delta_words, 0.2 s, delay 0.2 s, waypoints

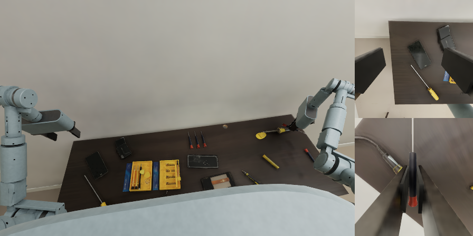R 628 764 529, 1 100 0, -50 1 -87, 10. L -471 606 382, -2 98 21, 99 -1 14, 88. Base. Head -9 52. Camera 863, 0 79 62, 100 0 0

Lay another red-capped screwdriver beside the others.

R left 112 down 17 away 31 ccw 33 tipright 1 close 10 L right 0 tipaway 0 close 1 B500500500 E501499
